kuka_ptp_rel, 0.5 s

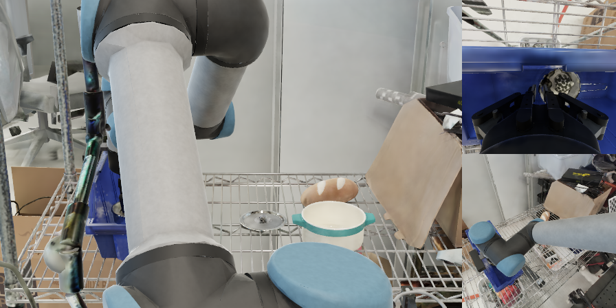R joints -165 -35 74 -135 -91 -78, 721 325 39, 12 1 -99, 99 5 12, 17. Camera -595 68 665, 94 4 -35, 4 -100 0

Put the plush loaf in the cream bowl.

PTP_REL {A1 -0.08, A2 -2.41, A3 -0.35, A4 2.73, A5 0.11, A6 -0.07}
GRIP(28.4)
